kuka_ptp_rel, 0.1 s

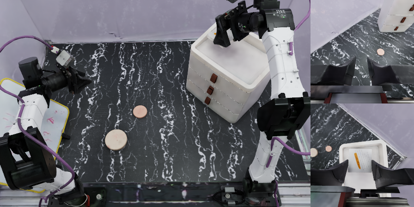R joints 1 113 129 -60 -30 -25, 482 -223 306, 62 50 -61, 63 -78 1, 77. L joints 17 84 58 -8 61 29, 389 279 201, 64 -71 -27, -74 -67 2, 40. Camera -180 0 950, 51 2 -86, 0 -100 -3

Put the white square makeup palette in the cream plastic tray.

R: PTP_REL {A1 -0.15, A2 0.50, A3 0.55, A4 -0.27, A5 -0.10, A6 -0.22}
R: GRIP(59.8)
L: GRIP(39.7)
